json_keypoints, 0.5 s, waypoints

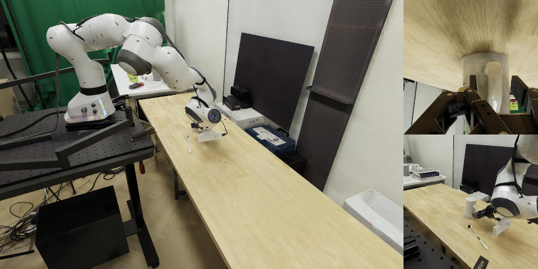R 524 -59 55, 21 79 -57, -97 25 0, 45. Camera -55 -1130 685, 42 76 -49, 88 -48 0
{"arm": {"points": [498.9, -154.0, 124.0, 555.3, -67.2, 55.3, 492.7, -50.9, 55.0]}}

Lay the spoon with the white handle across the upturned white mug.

{"arm": {"points": [475.7, -178.8, 222.3, 525.6, -115.5, 127.9, 464.5, -97.4, 129.2]}}
